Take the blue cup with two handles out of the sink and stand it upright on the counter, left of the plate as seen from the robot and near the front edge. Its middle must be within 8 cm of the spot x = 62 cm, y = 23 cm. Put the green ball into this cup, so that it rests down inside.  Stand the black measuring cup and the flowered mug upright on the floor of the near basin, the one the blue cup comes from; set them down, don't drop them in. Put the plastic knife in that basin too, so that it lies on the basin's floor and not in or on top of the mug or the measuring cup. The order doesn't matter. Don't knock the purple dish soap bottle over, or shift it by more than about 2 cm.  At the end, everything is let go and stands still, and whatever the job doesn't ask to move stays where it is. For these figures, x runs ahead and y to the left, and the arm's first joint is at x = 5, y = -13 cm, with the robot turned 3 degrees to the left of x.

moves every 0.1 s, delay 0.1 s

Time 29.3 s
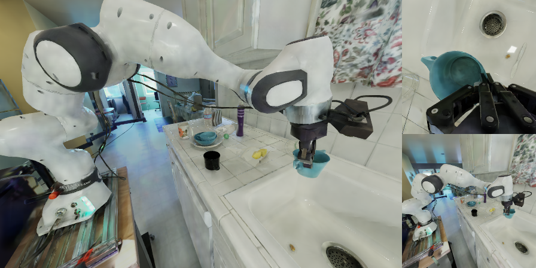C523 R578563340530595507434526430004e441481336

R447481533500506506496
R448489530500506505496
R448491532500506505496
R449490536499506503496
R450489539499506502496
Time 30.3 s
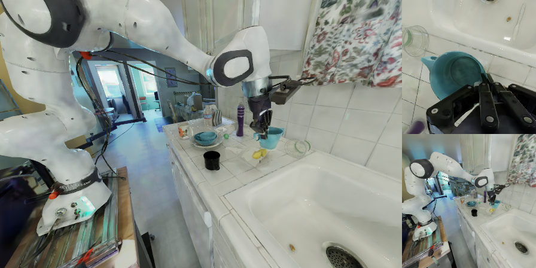C523 R555555367526596506427524435004e424462347

R451490536499506500496
R452491536499506500496
R452491536498506500496
R452492536498505500496
R453492535498505500496
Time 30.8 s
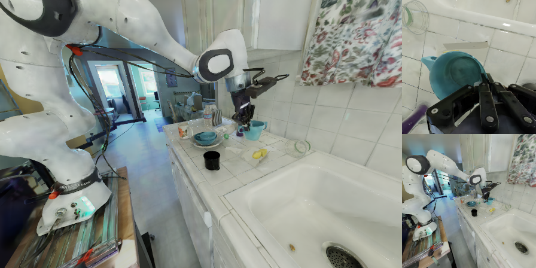C523 R543551383525597506425524439004e415456351

R454493534498505500496
R454493533498506499496
R455494532497506499496
R455494532497505499496
R456495532497505499496
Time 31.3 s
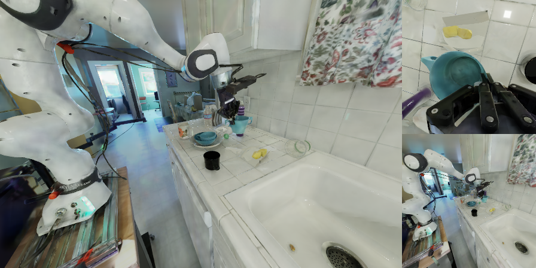C523 R531549398525597506422524442004e408452355

R456495531496505499496
R457496530496505499496
R457497529495505499496
R457497527495505499496
R457498527495505499496
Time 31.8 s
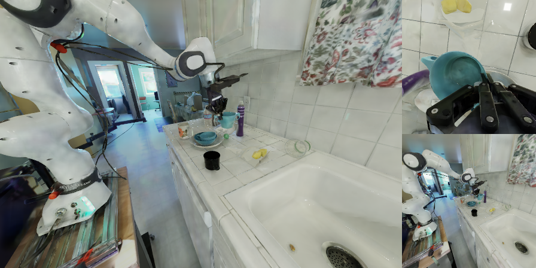C523 R520547414525597506420525445004e402450358

R457498526495505499496
R457499525494506499496
R457499524494506499496
R458500524494506499496
R459500524494505499496
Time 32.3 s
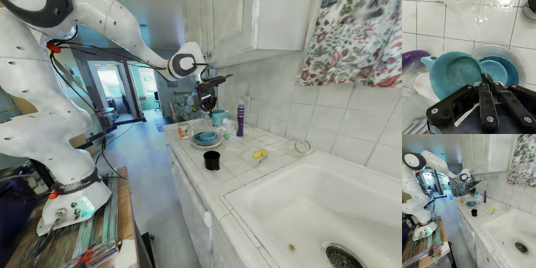C523 R509547428525597506418525449004e398450361

R460500524494505499496
R460500524494505499496
R461501523494506499496
R462501524494506498496
R464501524494506498496
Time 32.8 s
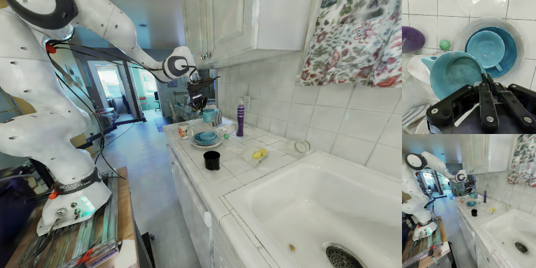C523 R495548443524597504415523452004e395449364

R465501525494505498496
R467502526495505498496
R468502528495505498496
R470503529495505498496
R471504531495505498496
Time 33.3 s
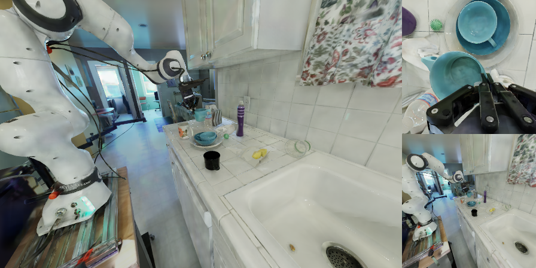C523 R482549456525597502414523455004e395450366

R472504532496506498496
R473504532496506498496
R474504533496506498496
R474503533496505498496
R474503533496505498496
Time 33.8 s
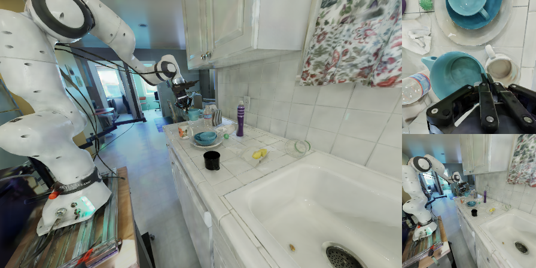C523 R471551470524597500412522458004e398452371

R474503534496505498496
R475502534497505498496e511511522
R475502535497506497496e510512523
R476503534497506497496
R477504533496506496496
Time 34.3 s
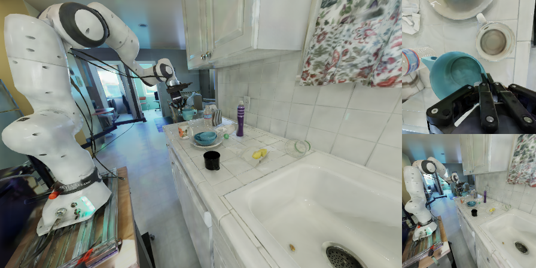C523 R458553485523597499410521462004e403456378

R479506533496506496496
R486518526497506496496
R492529520497506497496
R497536513497506497496
R502541506497506496496
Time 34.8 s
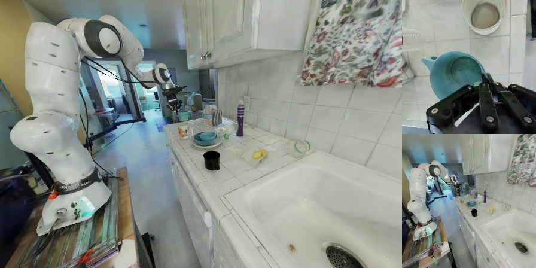C523 R450562494522598496408519465004e407461386

R505539503498505496496
R507534502499504495496
R507528502500503495496
R507518501500502495496
R506514501500502495496
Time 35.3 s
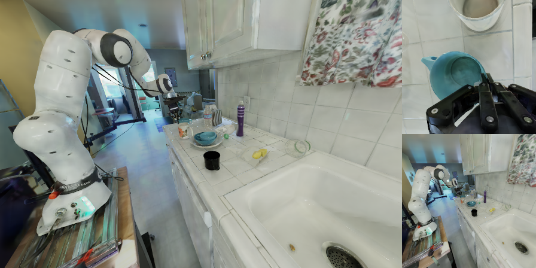C523 R451575495521598494407518468004e411466390

R505510500501501495496
R505508500501501495496
R505507500501501495496
R505507499500501495496
R504505498500501495496
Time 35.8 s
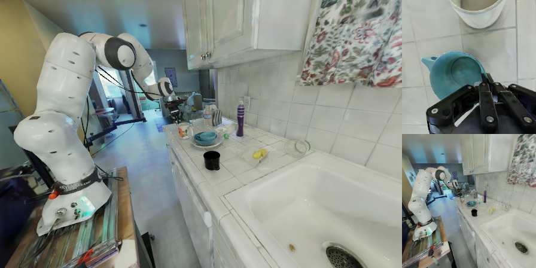C523 R451579495521598494407518468004e412468392

R504505498500501495496
R504508498500501495496
R504508498500501495496
R504508497500501495496
R504508497500501496496
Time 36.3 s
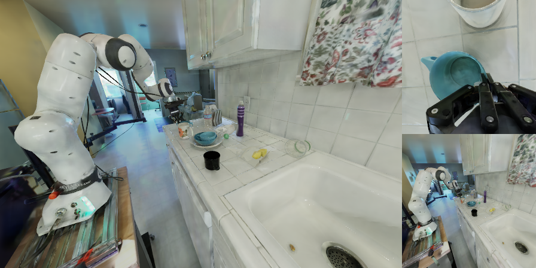C523 R451580496522597494407519468004e412468392

R504507497500501496496
R504507497500501496496
R504507496500501496496
R502506496500501497496
R502506496
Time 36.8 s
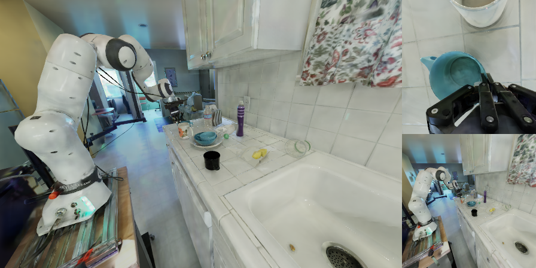C523 R452580496524597495407522469004e413469393

R501506495
R501505495
R501505495
R501505495499500499528
R501505495499500499528
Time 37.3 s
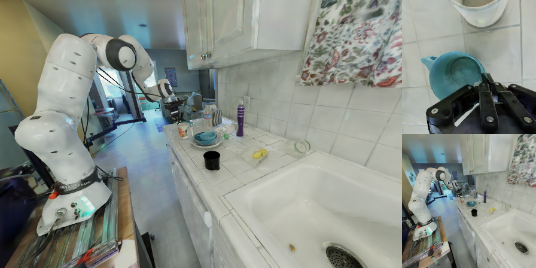C523 R452580496524597495407522469006e413469393

R501505495499500499526
R501500498500500498517
R500494500501500498508
R500492500
R499492499
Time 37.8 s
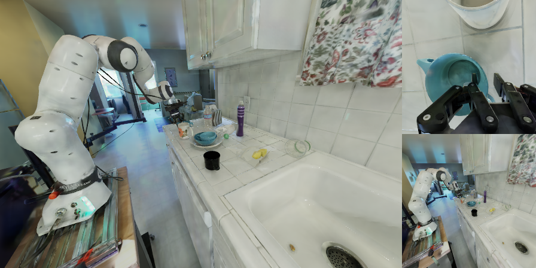C523 R452583495525597494408522469032e413469393

R499493498
R498494498
R498497498
R498499498
R499501499
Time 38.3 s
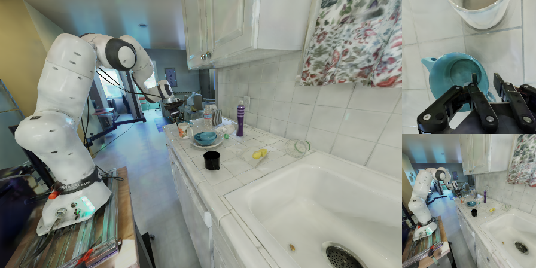C523 R452581495526596495408523469032e412468392

R500490499
R500479500
R500465500498500502500
R500455498495501503500
R500455487491501505500
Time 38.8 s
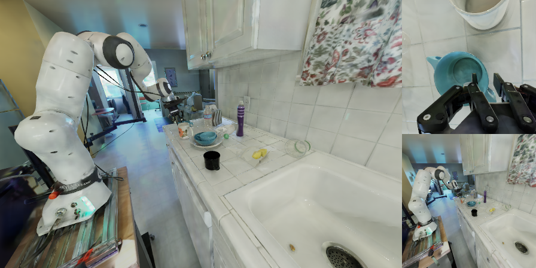C523 R452573495528596493408525470032e410466390

R502459478489500507500
R503472466487500508500
R505482458487500509500
R505489454487500510505
R503492452487500510505
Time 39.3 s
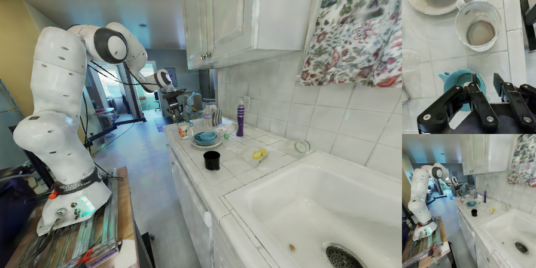C523 R455563482524595479406517469035e408462387

R500494465491499509500
R497494467491499508500
R496494469492499508500
R495494469492499508500
R496494475494499507500
